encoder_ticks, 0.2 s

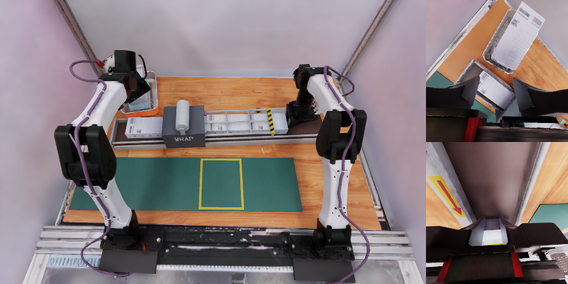R joints 5 138 125 -77 7 91, 465 -253 47, -2 -12 -99, -100 -5 2, 36. L joints 1 106 92 -36 -24 -34, 475 366 168, 57 42 -71, 67 -74 10, 85. Camera -111 20 855, 50 4 -86, 5 -100 -2
2099,3622,3468,1173,2123,3086,36,2060,3259,3091,1642,1776,1656,85

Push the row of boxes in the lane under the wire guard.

2150,3607,3467,1162,2065,3140,36,2035,3241,3035,1602,1666,1505,86
